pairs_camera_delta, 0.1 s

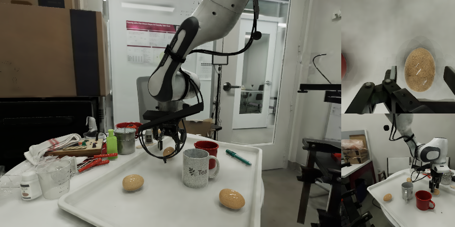R -8 151 754, -1 98 18, -91 -9 40, 69. Camera 326, 1 -98 -18

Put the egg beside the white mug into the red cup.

position x=+1 y=-2 z=-1 rotation rx=+0.1 ry=-0.1 rz=-0.2 grip=-1
